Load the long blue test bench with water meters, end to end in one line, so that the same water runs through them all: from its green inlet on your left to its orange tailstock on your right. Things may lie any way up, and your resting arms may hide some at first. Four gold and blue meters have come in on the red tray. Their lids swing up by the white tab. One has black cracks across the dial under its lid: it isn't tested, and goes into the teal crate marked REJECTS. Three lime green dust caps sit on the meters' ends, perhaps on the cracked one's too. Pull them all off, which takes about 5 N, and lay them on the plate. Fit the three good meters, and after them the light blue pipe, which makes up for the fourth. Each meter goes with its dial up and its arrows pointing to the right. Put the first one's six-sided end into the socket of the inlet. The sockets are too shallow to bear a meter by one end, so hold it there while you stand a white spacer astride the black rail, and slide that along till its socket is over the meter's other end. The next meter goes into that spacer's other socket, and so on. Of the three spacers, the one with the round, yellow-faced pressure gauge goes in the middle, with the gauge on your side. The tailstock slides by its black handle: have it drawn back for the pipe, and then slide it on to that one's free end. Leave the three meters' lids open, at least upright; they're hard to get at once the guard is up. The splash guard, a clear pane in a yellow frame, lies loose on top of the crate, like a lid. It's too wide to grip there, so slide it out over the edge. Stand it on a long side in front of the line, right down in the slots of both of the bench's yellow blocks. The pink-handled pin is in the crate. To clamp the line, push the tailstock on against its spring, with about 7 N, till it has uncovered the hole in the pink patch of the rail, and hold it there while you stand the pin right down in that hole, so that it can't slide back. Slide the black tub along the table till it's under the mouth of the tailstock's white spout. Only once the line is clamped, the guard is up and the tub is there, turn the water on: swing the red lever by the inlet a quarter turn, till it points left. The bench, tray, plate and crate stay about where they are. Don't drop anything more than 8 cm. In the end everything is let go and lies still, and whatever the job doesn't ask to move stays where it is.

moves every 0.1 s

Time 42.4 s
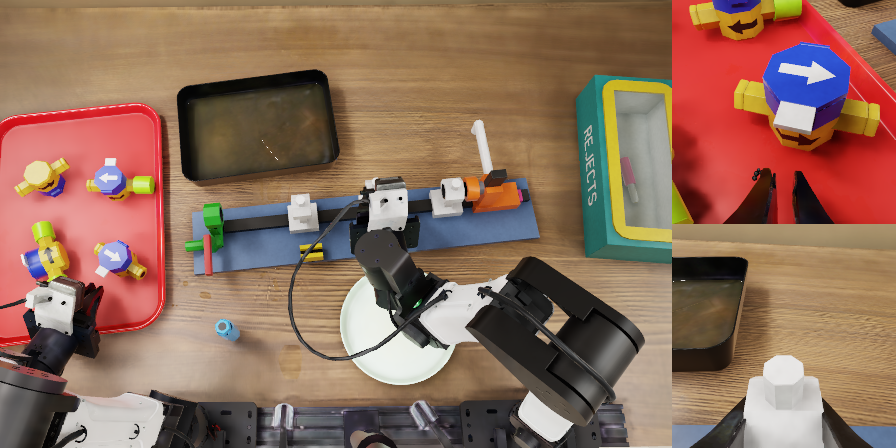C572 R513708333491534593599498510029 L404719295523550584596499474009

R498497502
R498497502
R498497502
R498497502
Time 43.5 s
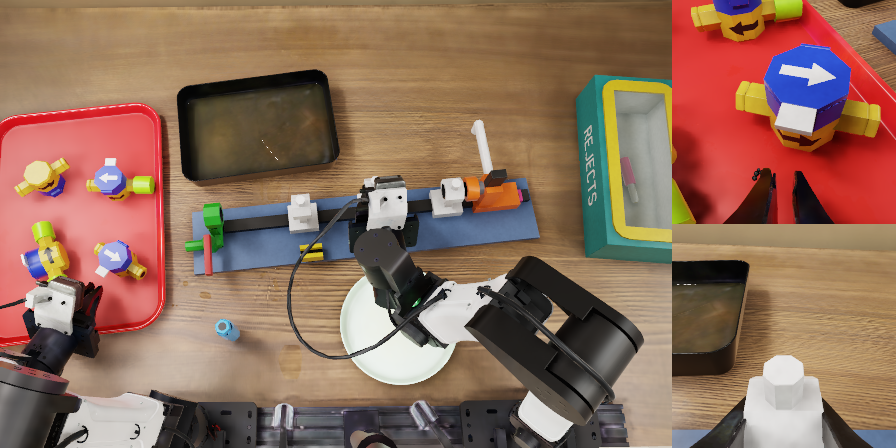C572 R513708333491534594600499510029 L404719295523550584596501473009

R499501500 L501499508498500504500
L502499506498499502500
R500501499 L504502504497498498500
R500502498 L505506503497498496500
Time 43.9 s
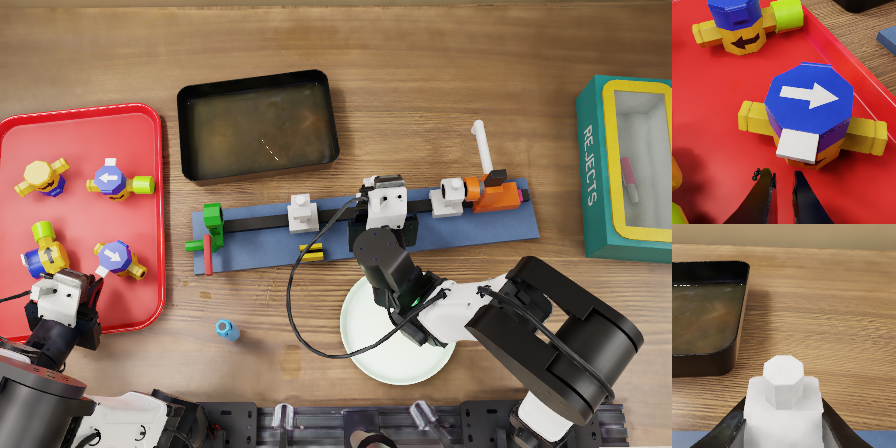C572 R512707334491534594600500510029 L404718298521550584596505473009

R500502497 L506506503497499495500
R501503497 L506506503498498495500
R501503497 L504506503498498496500
R502503496 L504505501498499496500
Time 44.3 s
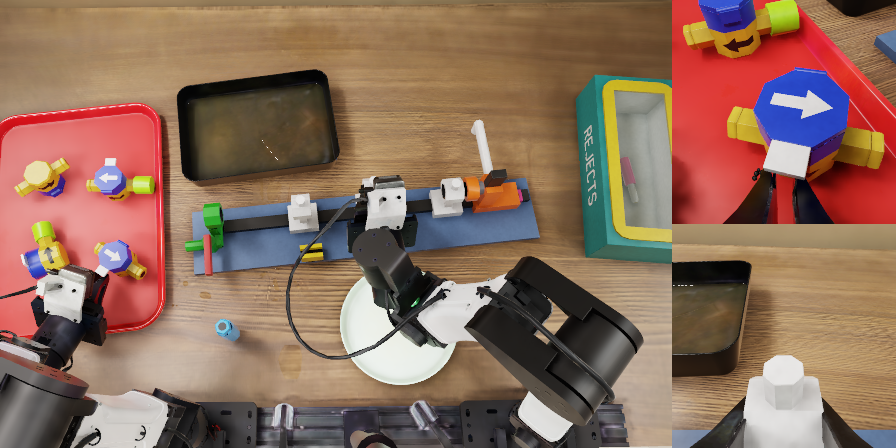C572 R512707333491534594600500510029 L406718300522549584596503473009

R502504495 L502504500498499496500
R503504495 L501504499498499498500
R504504496 L501504499
R505504496 L501504499
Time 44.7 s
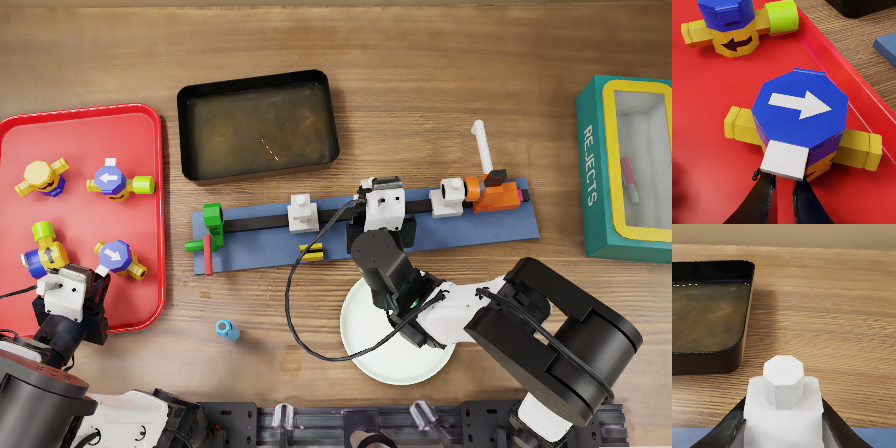C572 R511707333490534594599500510029 L406718300522549584596501474009

R505504496 L501503499
R505504496 L500503499
R505504497 L500503499
R505504497 L500503499
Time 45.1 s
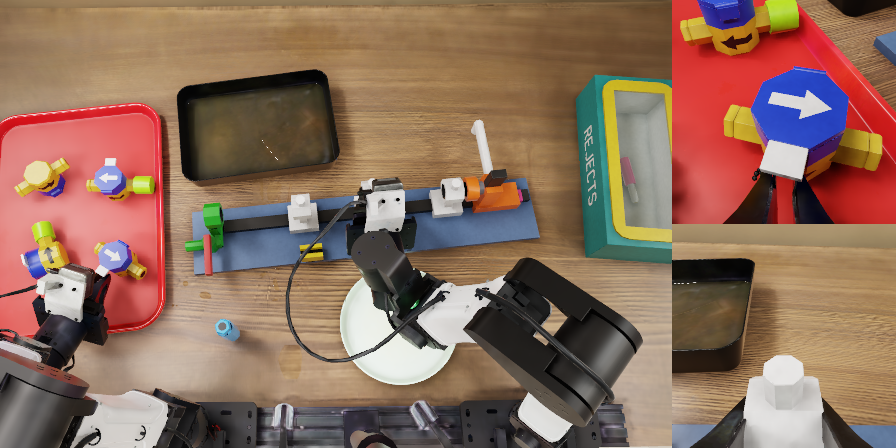C572 R512708333490534593599500510029 L406719300522550584597501474009

R504503498 L500502500
R503502498 L501502500
R502502499
R502502499
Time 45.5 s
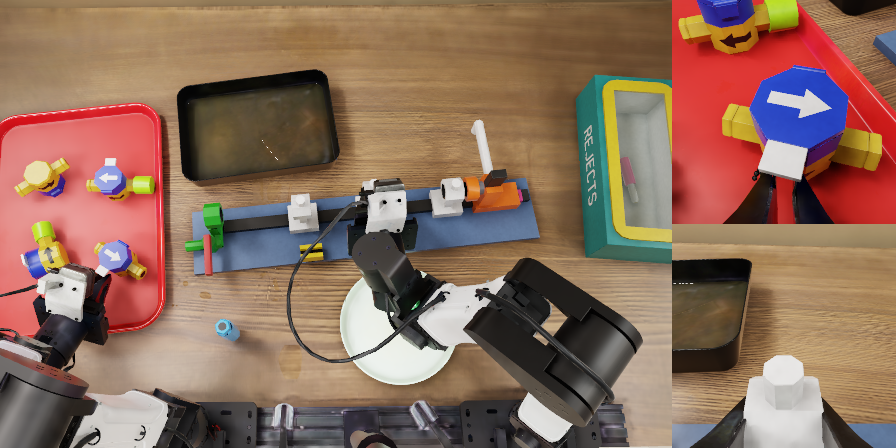C572 R512708332491534594600500510029 L406719300522550584597500474009

R502502499
R502502499
R501502499
R502502499
R502502499
R501502499
R501502499
R501502499
R501502499
R497483503501500502490 L494485502501500501500
R492465507503500504490 L489470504501500502500
R491458507504500505490 L488460509502500505500
R489456508505499507490 L486455514504500509500
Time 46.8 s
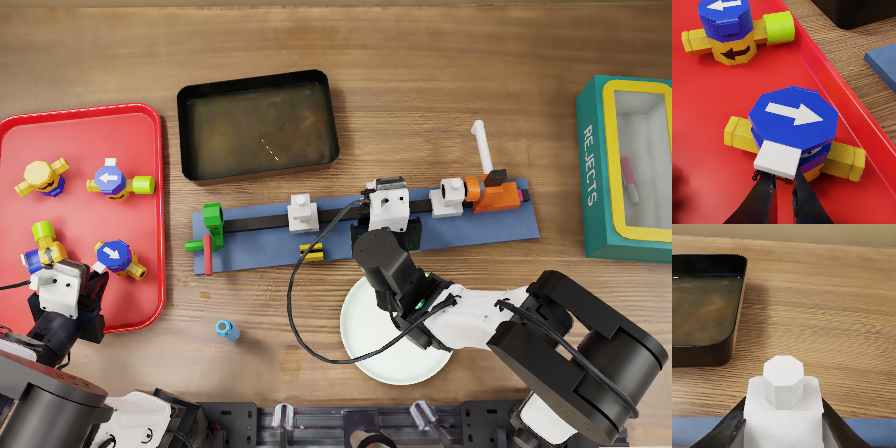C572 R514705331492537592599497510029 L407713300523551583596499473009

R487459510506499508490 L499465515503500504500
R486463512507499508490 L509475514501499500500
R486470512506499508490 L507484510
R486473511505499507490 L503491504
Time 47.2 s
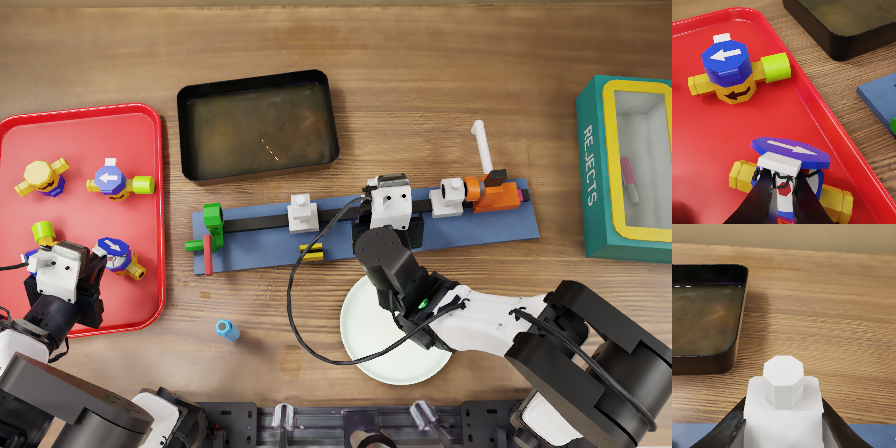C572 R514703331492537593599497510029 L409706304524550583596500472009

R487483516505499506490 L500496500
R488490520505499506490 L499496500
R490501519503499504490 L499496500
R496513511 L499496500
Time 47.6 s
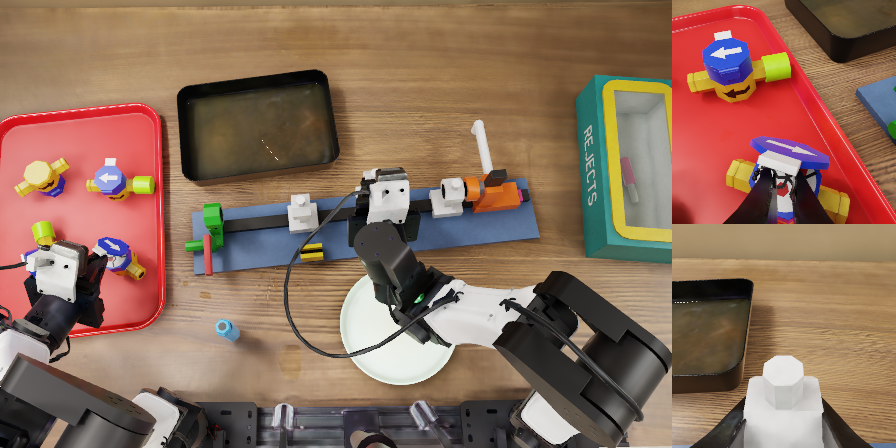C572 R512702334491534594600501509029 L409706304523550583597499474009

R496510505499498499490 L499496500
R496506502 L500497500
R497507500
R498509499
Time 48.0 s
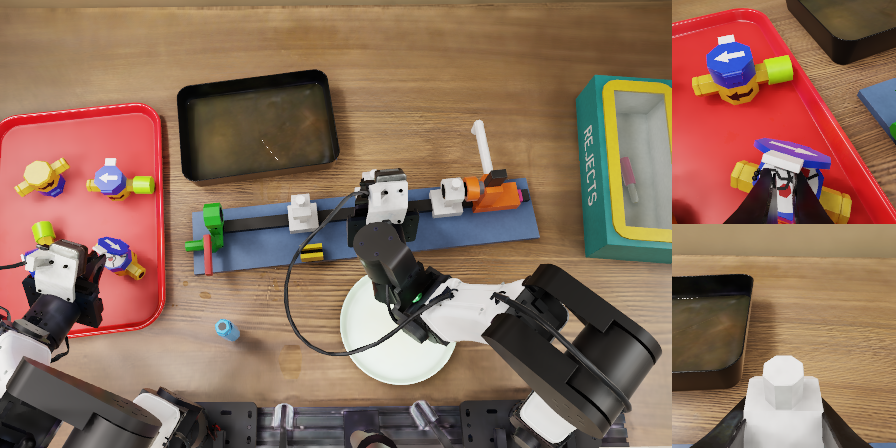C572 R512704334490533594600501510029 L409705304522550584597500474009

R500512498498499498490
R501512497498499498490
R500511497
R500510498
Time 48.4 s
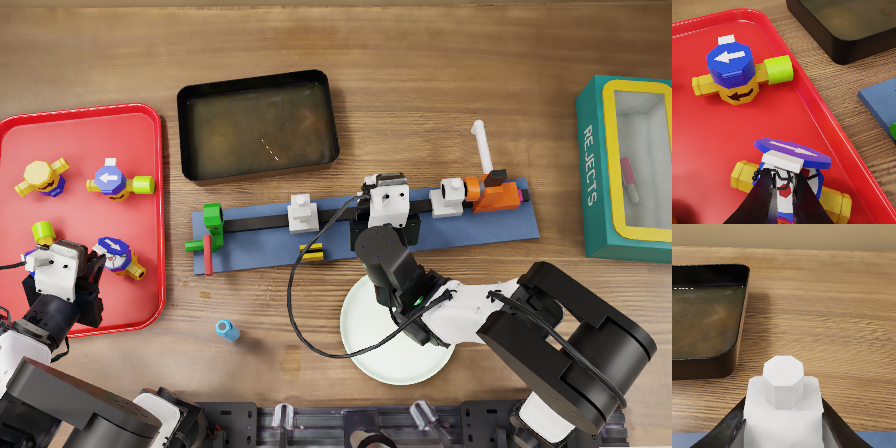C572 R513706333491535593600500510029 L409705304522550584597500474009

R498507499
R497504500
R497503500
R497503500
R497503500
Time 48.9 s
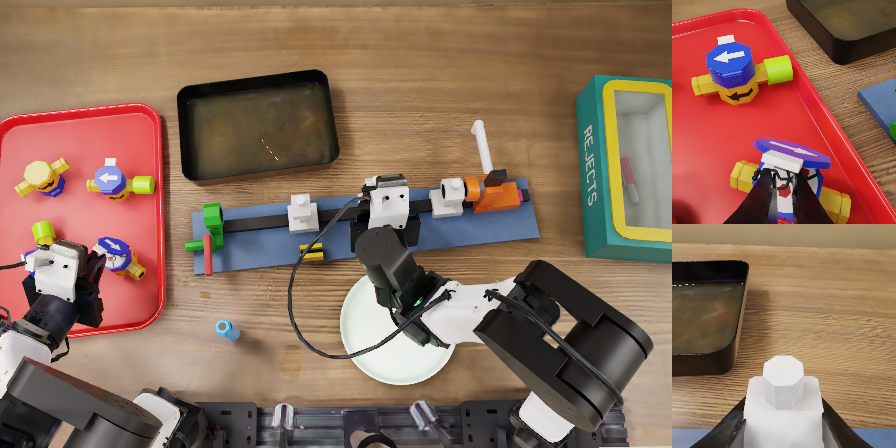C572 R513707333491535593600500510029 L409705304522550584597500474009

R498503500
R498501501
hold
hold
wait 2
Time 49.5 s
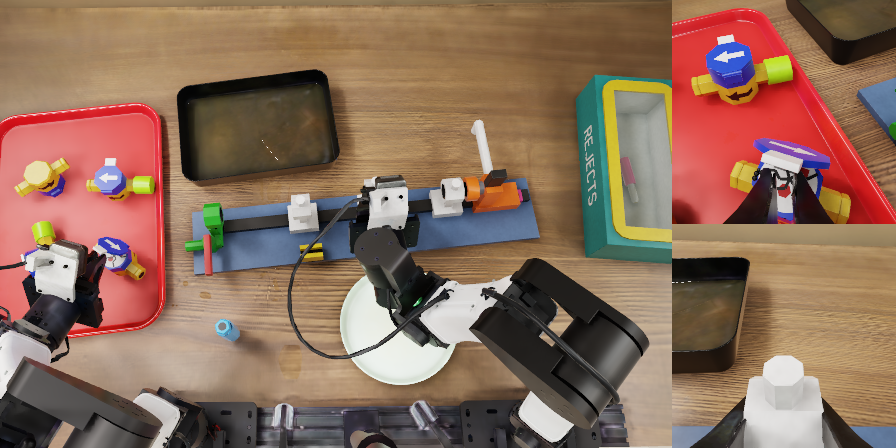C572 R513708333491535593599500510029 L409705304522550584597500474009

R499500500 L498504495500504499540
L496508491500507497540
L490507492503509500537
R500500500 L482501495506509506520
